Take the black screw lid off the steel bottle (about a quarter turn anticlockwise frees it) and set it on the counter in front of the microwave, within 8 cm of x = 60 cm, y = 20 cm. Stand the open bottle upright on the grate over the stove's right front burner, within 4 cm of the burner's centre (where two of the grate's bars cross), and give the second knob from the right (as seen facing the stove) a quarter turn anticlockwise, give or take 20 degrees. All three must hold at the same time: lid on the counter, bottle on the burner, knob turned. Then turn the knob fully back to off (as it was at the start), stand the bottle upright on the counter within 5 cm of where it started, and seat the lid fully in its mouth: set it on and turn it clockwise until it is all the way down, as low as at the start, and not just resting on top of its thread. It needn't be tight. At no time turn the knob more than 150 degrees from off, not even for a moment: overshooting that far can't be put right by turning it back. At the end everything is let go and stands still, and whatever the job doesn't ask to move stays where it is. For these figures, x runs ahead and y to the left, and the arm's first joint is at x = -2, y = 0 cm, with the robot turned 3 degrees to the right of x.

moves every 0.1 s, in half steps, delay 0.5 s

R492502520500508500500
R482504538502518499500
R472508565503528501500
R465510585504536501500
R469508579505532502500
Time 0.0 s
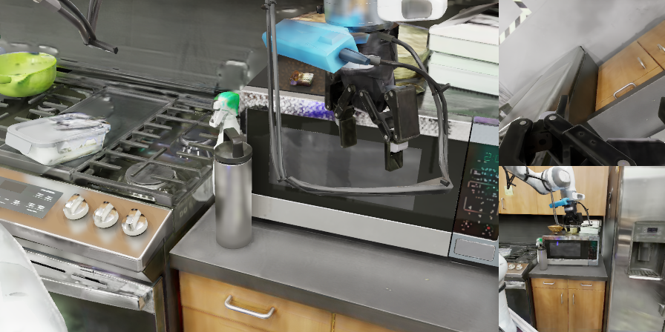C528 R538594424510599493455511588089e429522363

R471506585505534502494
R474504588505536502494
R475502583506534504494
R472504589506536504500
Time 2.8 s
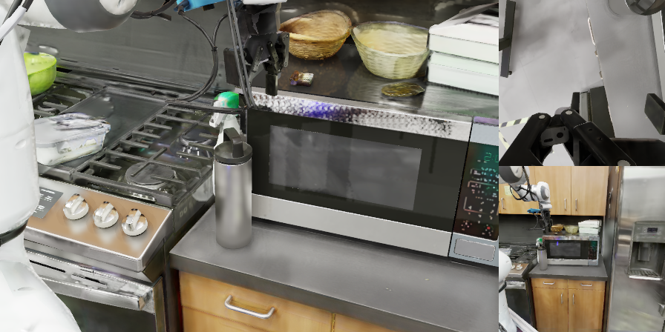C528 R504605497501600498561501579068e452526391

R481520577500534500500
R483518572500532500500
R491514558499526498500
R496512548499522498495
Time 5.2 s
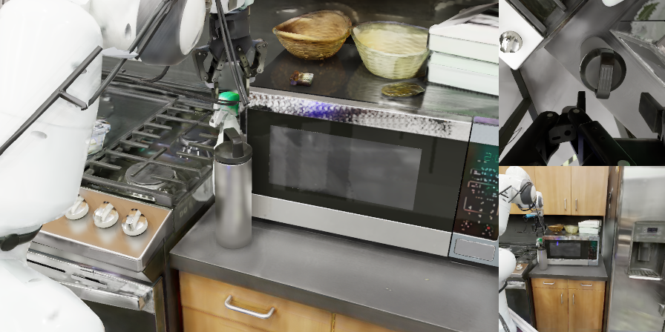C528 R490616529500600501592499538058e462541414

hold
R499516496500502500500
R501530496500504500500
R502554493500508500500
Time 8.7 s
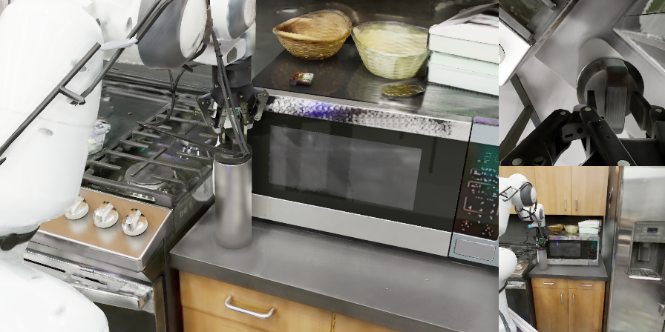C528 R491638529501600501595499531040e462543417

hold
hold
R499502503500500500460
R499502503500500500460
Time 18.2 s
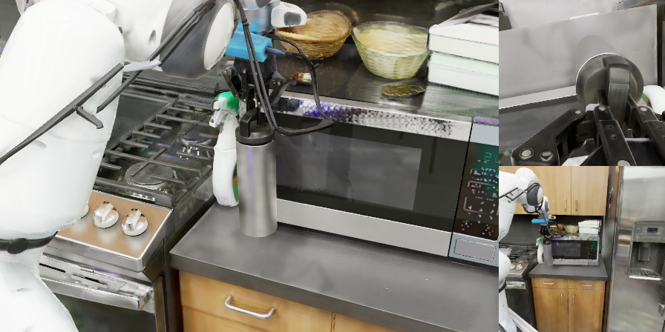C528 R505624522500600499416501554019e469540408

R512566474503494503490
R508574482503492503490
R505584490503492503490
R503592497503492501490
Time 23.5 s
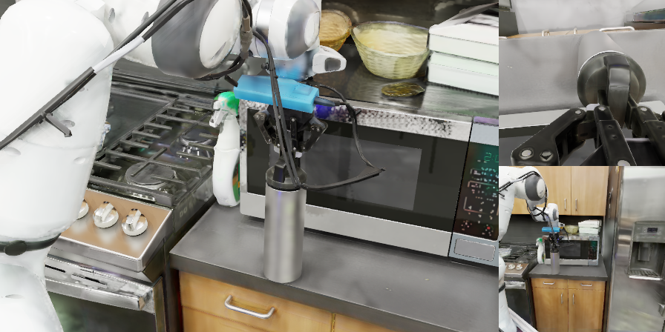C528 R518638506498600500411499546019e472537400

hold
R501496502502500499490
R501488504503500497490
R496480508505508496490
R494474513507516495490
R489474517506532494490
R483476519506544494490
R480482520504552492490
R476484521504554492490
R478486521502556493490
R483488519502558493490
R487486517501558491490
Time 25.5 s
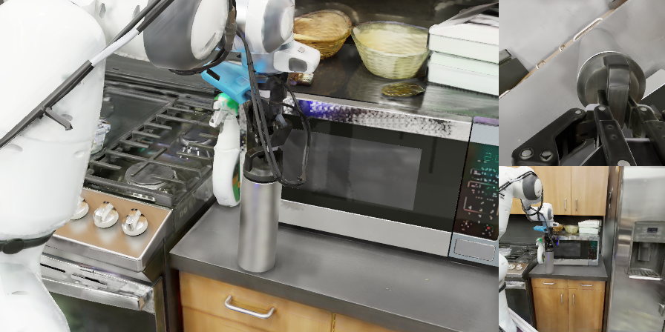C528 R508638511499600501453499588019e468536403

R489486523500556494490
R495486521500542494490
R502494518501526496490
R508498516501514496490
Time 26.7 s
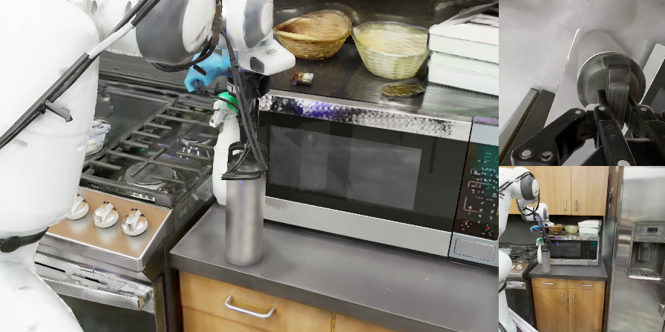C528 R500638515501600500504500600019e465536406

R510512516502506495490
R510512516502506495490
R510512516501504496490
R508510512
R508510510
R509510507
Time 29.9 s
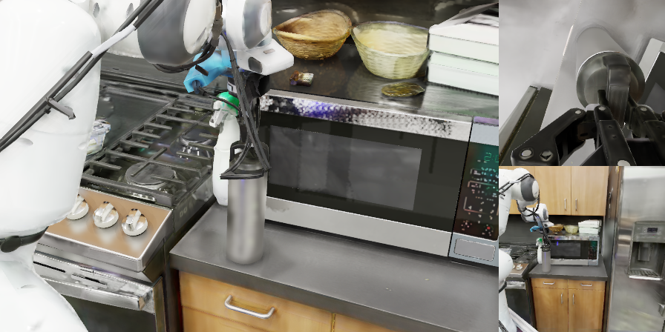C528 R501638517504600501507499600019e465537407

R476486494503500508500
R476486494501500508500
R478486491501500508500
R482486492
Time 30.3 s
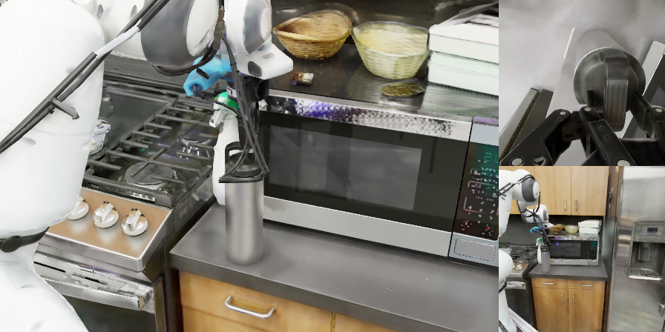C528 R501640517503600500507500600041e465538408

R490486489
R497486486
R501488485
R501490485
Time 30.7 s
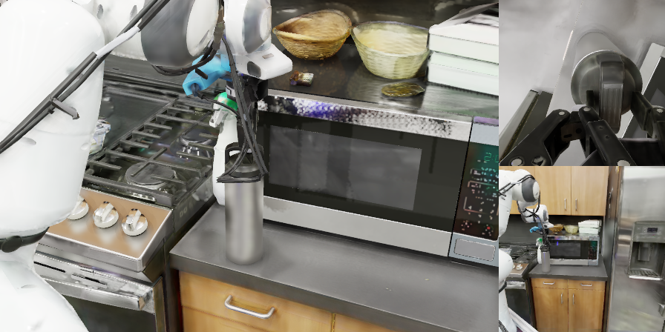C528 R500640517501600501508499600042e465538408

R500494489
R499498492
R499500496
hold
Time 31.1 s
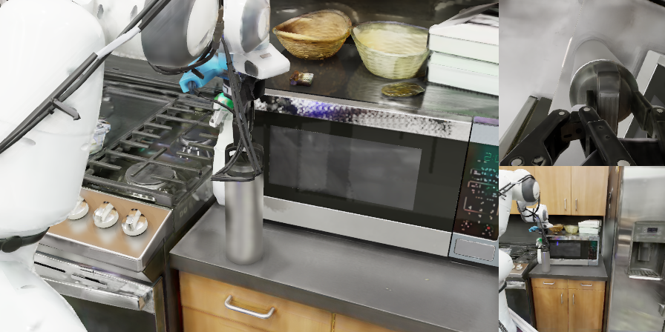C528 R498640518499600501508499600042e465538408

hold
hold
hold
R501500502500500500460
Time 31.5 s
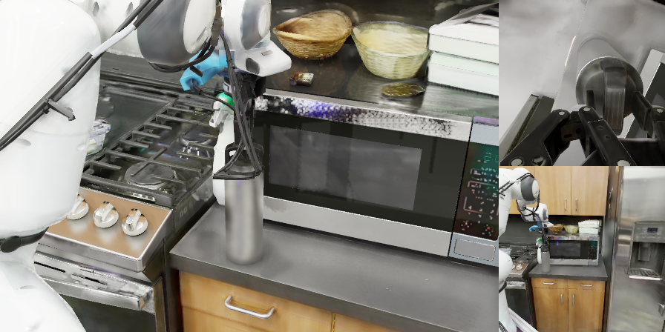C528 R498638516499600501507499600042e465537407

R501500502500500500460
R501500502500500500460
R501500502500500500474
R501500502500500500481
R501500502500500500481
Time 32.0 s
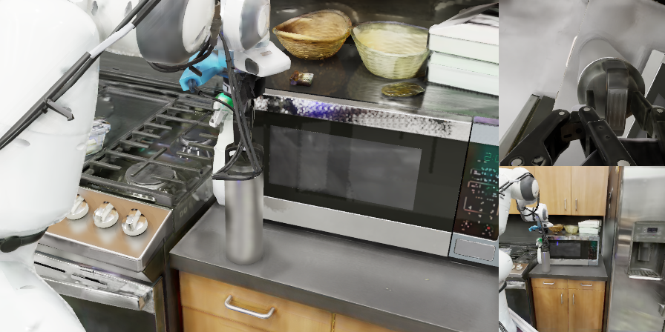C528 R498639516499600500507500600042e465537407

R501500502500500500481
hold
hold
hold
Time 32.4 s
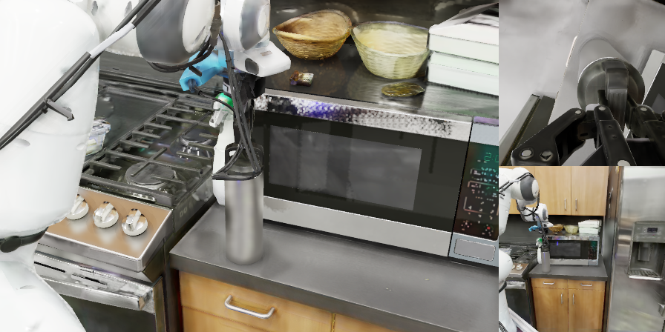C528 R498639516499600500507500600019e465537407

hold
R501502502
R501504502
R501506502
R501508502
R501508502
R501508502
R501508502
R501508502
R501508502
R501508502
R501508502
R501508502
R501508502
R501508502
R501508502
R501508502
R501508502
R501508502500482500490
R501508502500464500490
R501506502500438500490
R501504502500420500490
R500502500500408500490
R502504499499400498490
R504506499499396498490
R504508499499396498490
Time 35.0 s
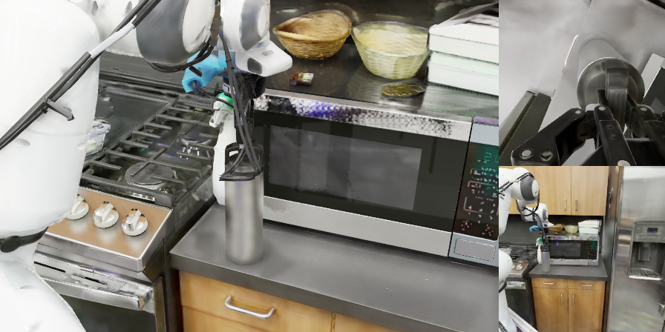C528 R498639516499600501496499600019e465537407

R504508499499394498490
R504508499499394498490
R503508497499396498490
R503506497497398499490
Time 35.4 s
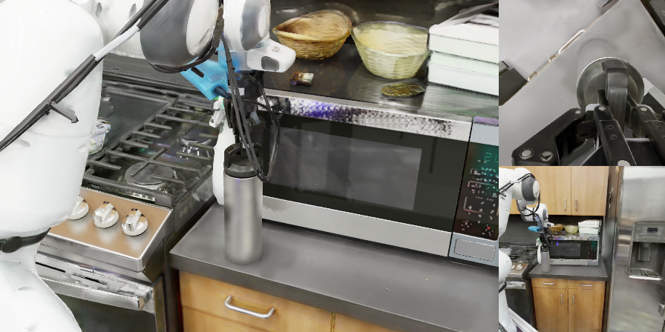C528 R498639517498600501457498590019e466537406

R503506497497410499490
R503504497497420499490
R504504494497448499490
R504504494497472499490
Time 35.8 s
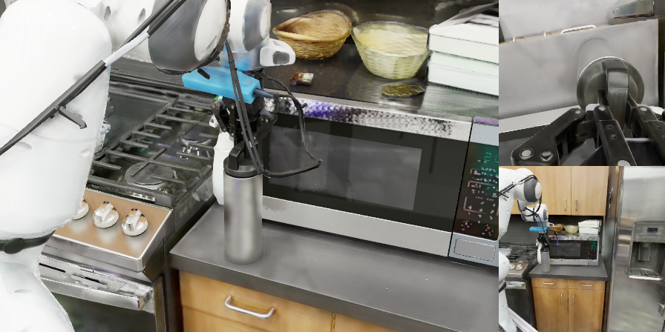C528 R498639518498600501412498548019e468537405

R504502494497488497490
R504502494497494497490
R500500500500500500490
hold
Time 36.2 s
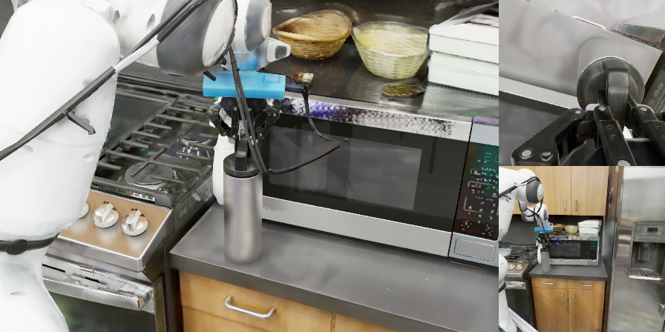C528 R497639518498600501400498504019e470538405

hold
hold
hold
hold
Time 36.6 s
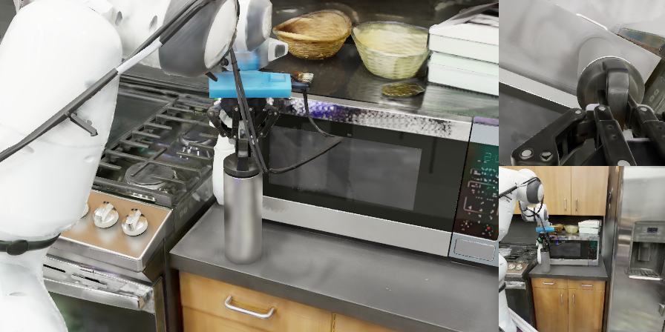C528 R497639518498600501400498497019e470538405

hold
hold
hold
hold
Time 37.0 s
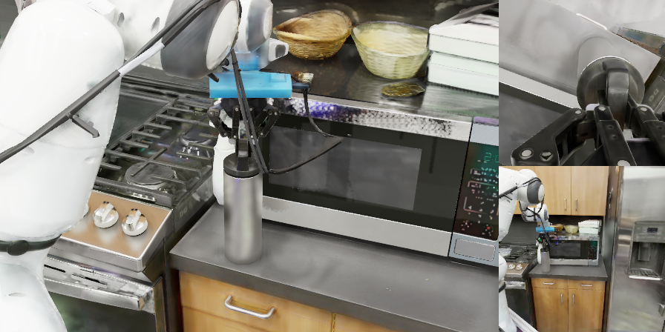C528 R497639518498600501400498497019e471538404

R501498497497510499490
R501498496495516498490
R501486496495514498490
R501472497495508498490
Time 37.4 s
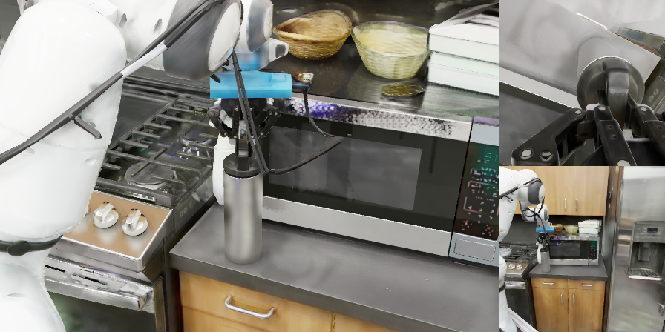C528 R497639518498600501400498496019e471538404

R502454499
R503436501
R502438506
R502448506
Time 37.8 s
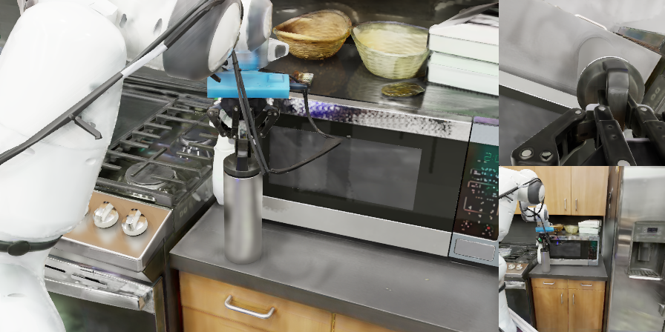C528 R497639518498600501400498501019e471538404

R501458504
R501464504
R500470500
R497476499
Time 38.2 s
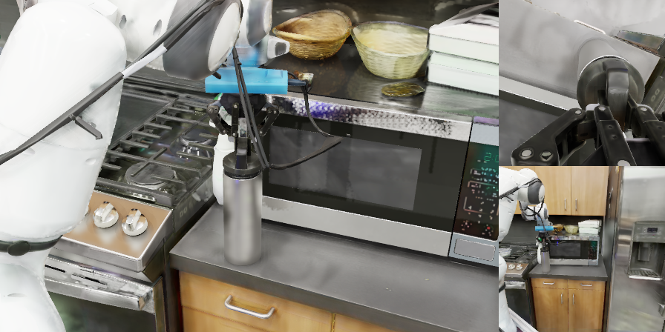C528 R497637517498600498400498503019e471538404

R495486498
R497494497
hold
R501506497
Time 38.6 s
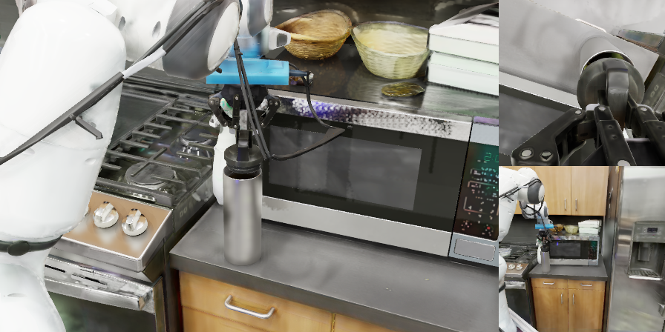C528 R498633518498600499400498504019e470538404

R501506497
R499506498
R497504499
R497504499
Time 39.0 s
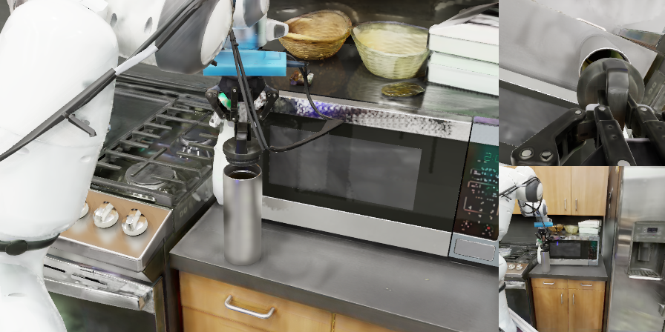C528 R497630518499600499400499504019e469537404

R497504499
hold
hold
hold
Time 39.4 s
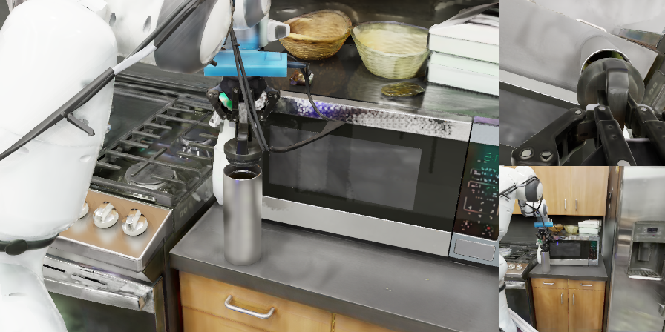C528 R498630518499600499400499505019e469537404

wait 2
R521496493502504499490
R539492484502508499490
R564486471502512499490
R582482462502514499490
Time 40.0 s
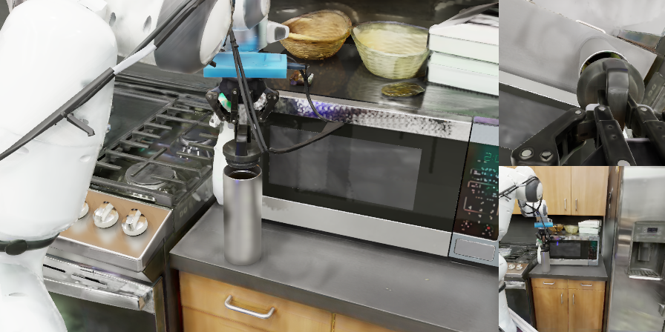C528 R497631518499600498400499504019e469537404

R573482466502512499490
R574482463502512499490
R574484463500512500490
R572484464500512500490
R576500462500514500490
R576516462500514500490
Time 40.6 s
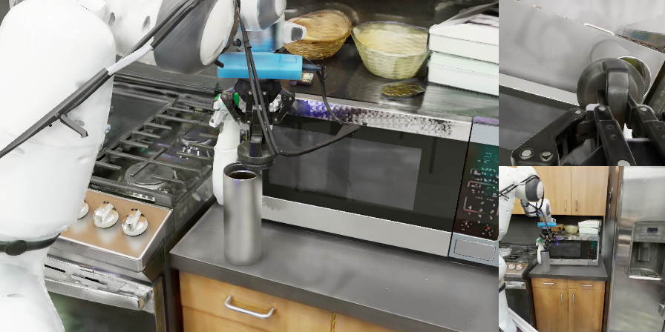C528 R506630514499600499400499509019e470536402

R564544471500516500490
R552568479503516501490
R533572490501512502490
R517586500501514502490
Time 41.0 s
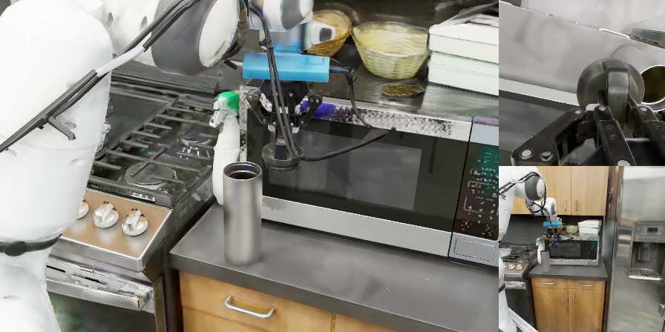C528 R517628509499600499401499515019e471536399

R509596507501516502490
R508604510500518500490
R510584509499516498490
R510588511499516496490
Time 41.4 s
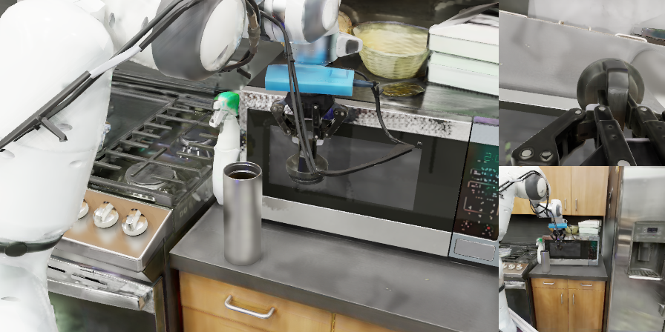C528 R527633503500600499402500522019e473536398

R508590512499516496490
R507602513499516496490
R507586513499514496490
R507590513499512496490
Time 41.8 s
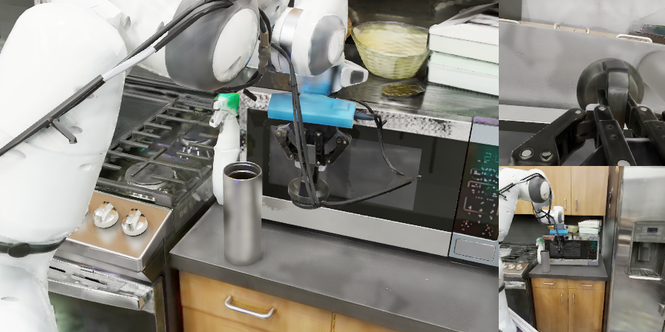C528 R528643502498600500404498527019e476538399

R507594513499512496490
R507598513498510494490
R505600513498508494490
R503592514499506496490
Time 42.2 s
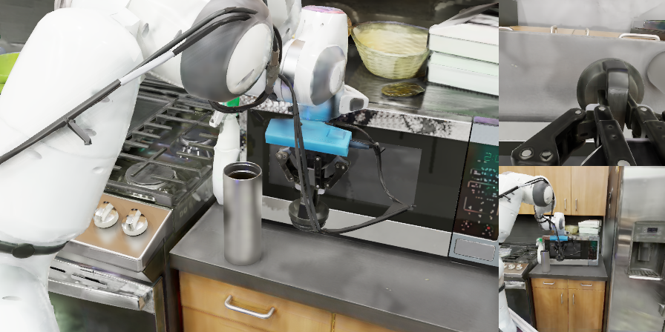C528 R528656501497600501406497534019e480542401

R503580514
R505560513
R505550513e511530526
R505544515e509528524
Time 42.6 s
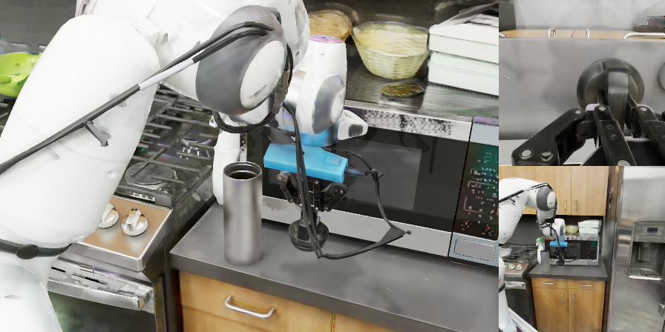C528 R528666501497600501408497538019e483546404

R504542516
R502540516
R502536516
R504536516
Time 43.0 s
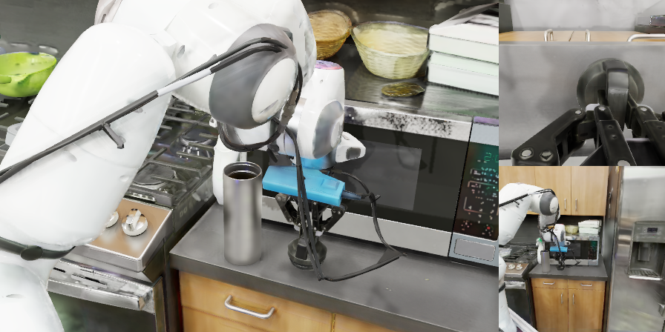C528 R528677501497600501408497540019e486550407

R504536516
R504538516
R504538516
R504532516
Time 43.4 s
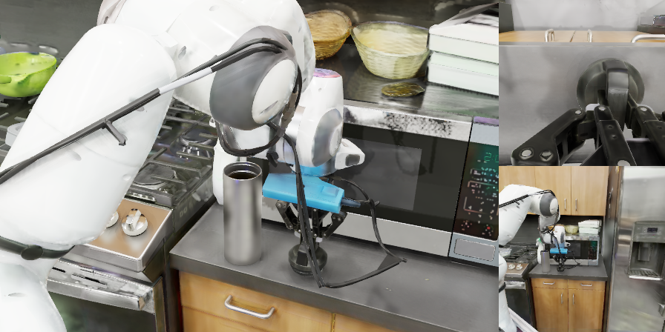C528 R529681501498600501408498539019e486552408

R504528518
R504522518
R506520517
R506520517
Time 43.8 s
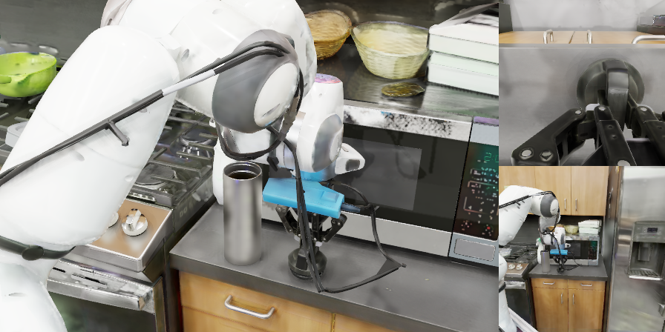C528 R528683501497600501408497540019e487553409

R506520517
R504520516
R503516514
R503510508
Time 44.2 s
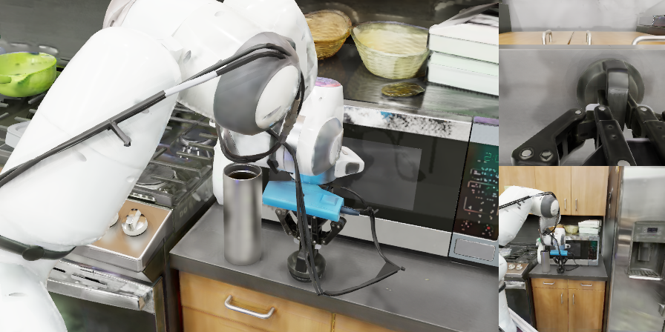C528 R528684501497600501408497540019e487553409

R503502503
R504496499
R501494496
R498494494
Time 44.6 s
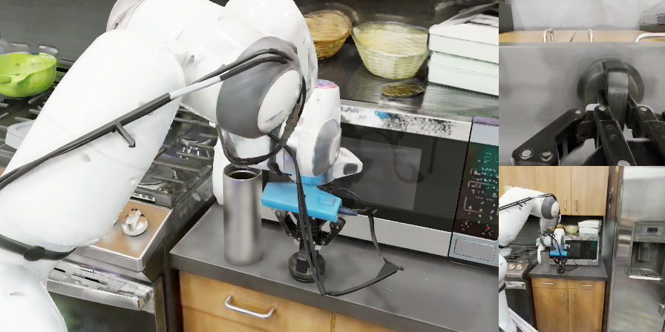C528 R528685502499600501409499540019e488554410

R498496494
R498496494
R498496494
R498496494
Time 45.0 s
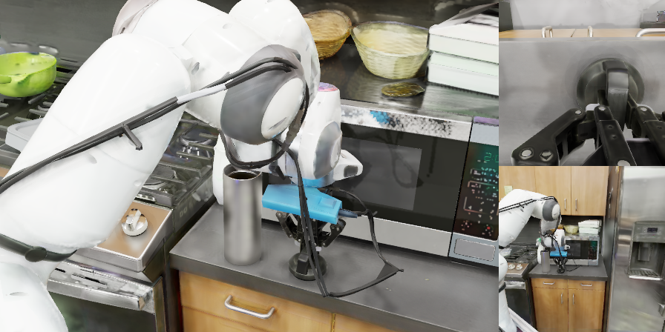C528 R529687504499600501409499541019e489557411

R498496494
R498496494
R498496494
R498496494
R498496494
R498496494
R498496494
R499496496
R499498496
R497498497
R497500497
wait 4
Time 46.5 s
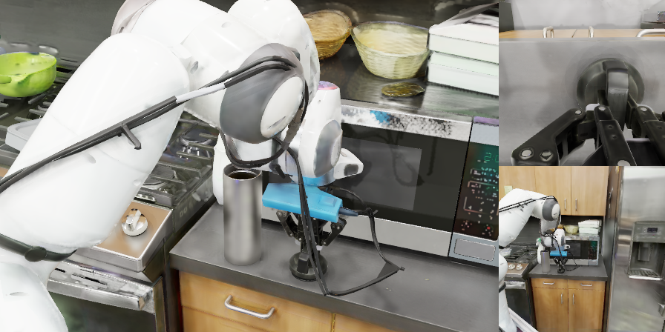C528 R529687503499600501409499541019e488556411

hold
R501506502
R501512502
R501512502
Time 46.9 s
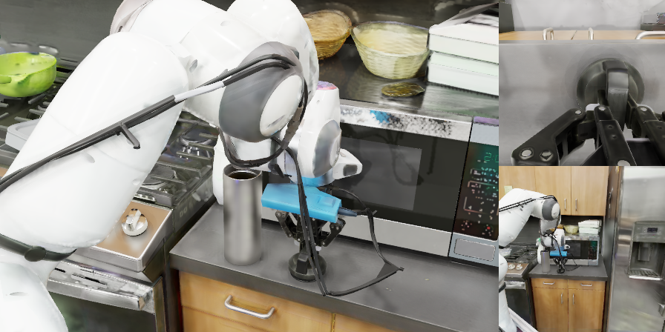C528 R529687503499600500409499541019e488556411

R501518502
R503522503
R504522505
R505520509
R504518511
R505516513502500499526
R505516513502500499526
R505516513502500499526
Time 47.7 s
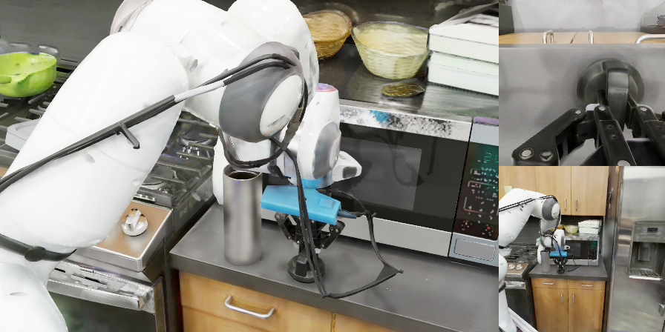C528 R528687502499600499409499540019e488556411

R503516514502500499518
R502516512502500499505
R501514510
R503508509
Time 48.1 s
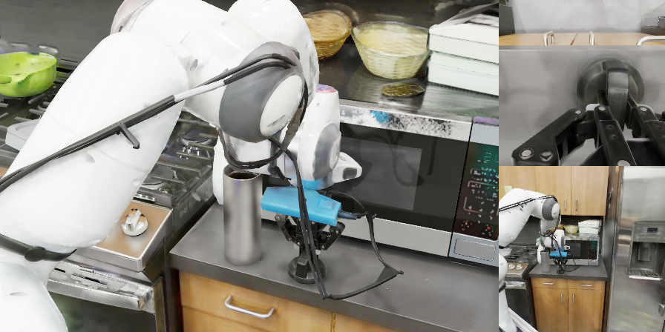C528 R528688501499600499409499540023e488556411

R505502507
R505498507
R503496503
hold
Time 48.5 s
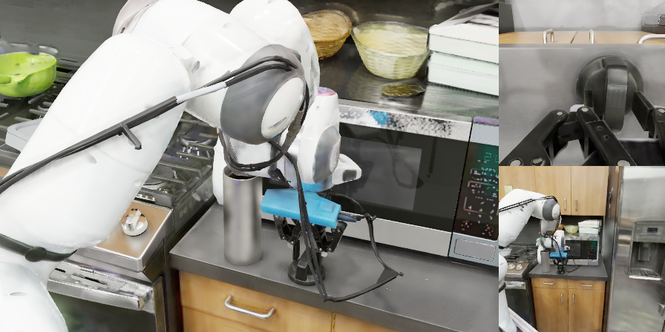C528 R529689502499600500408499540045e489556411

hold
R499500496
R499500496
R499500496
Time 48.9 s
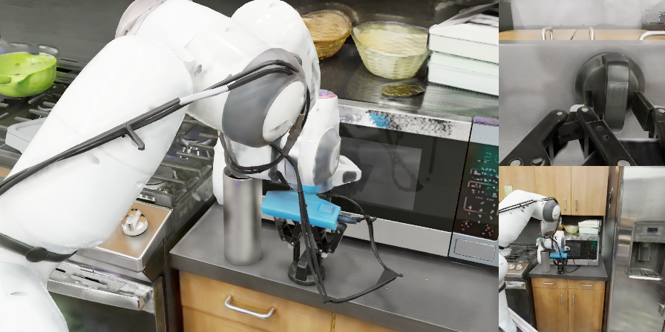C528 R529690503499600501408499540045e489558412

R499500496
hold
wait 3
R500482500
R500466500
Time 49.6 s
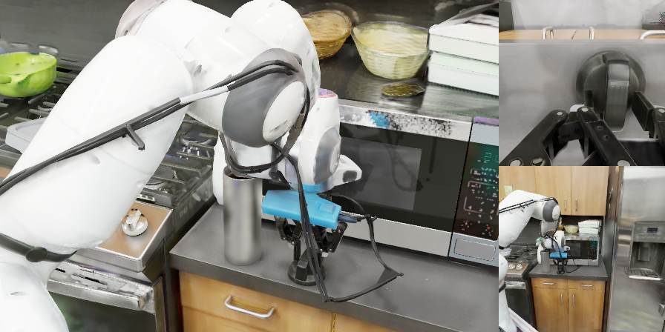C528 R529690503500600500408499540045e489558412

R497438499
R495410498
R492376494504498501500
R490352489508496499500
R486338484513496500507
R482336474513492500507
R478340468515490499525
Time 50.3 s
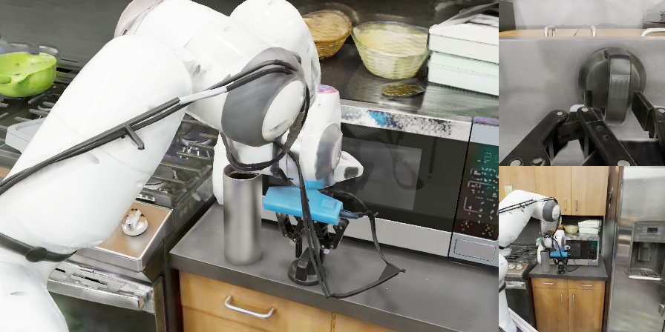C528 R530687504500600500408500540045e488557411

R477346466515490499519
R471362468515490499532
R466378470512490498520
R446410479512490498519
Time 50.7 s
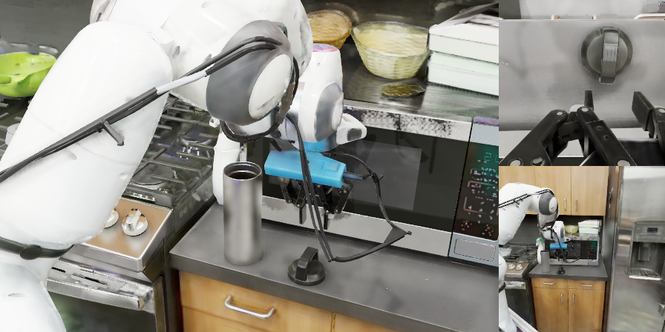C528 R532668507503600504408501540048e484549407

R429436487510490499507
R412470498510490499505
R404494505512492498500
R412506504514494497500
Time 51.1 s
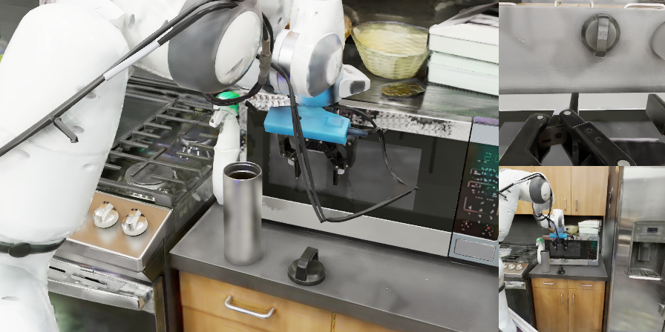C528 R531645507505599512407500538076e476538399

R412514504513496495500
R418514502513498495500
R422512502511498496500
R434508498509500497500
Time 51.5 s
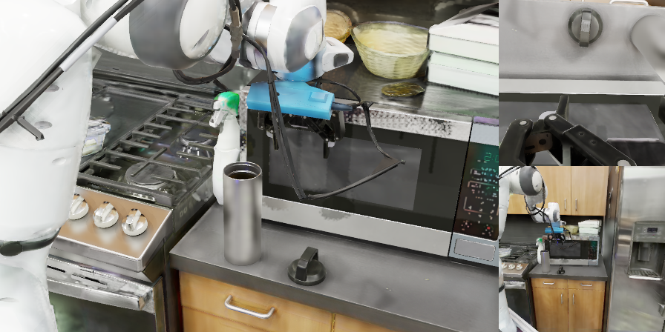C528 R522635509505598517406499534089e468533395

R447504494509500497500
R459502491509502495500
R466500489507502495500
R472498487505502496500
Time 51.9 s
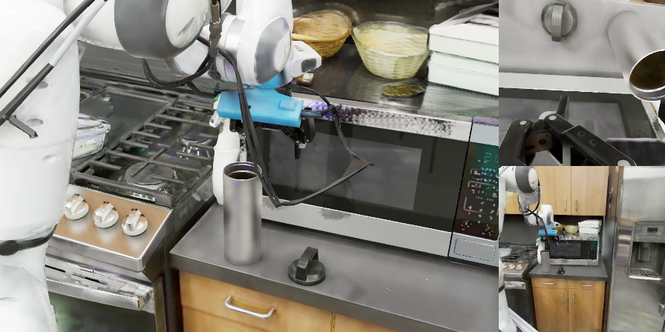C528 R510638513506597523405499530089e465531395

R476496487505502496500
R479496488504502494500
R479496488504502494500
R478496487504502494500
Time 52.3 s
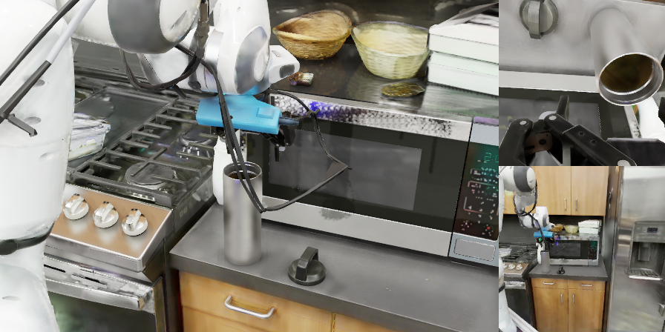C528 R503640516506596526404498528089e463531395

R486496484504502494500
R491494482504502492500
R497492480502502493500
R500492481502502493500
